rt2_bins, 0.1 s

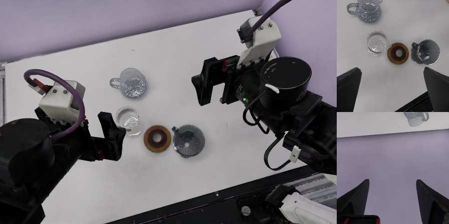R 340 -160 360, 90 21 -39, -15 97 17, 89. L 291 107 327, 69 -45 -57, -41 -89 21, 89. Camera 138 -3 781, 31 -8 -95, -25 -97 0

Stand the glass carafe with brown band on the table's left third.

0 128 128 128 128 128 128 0 134 128 120 129 128 130 115
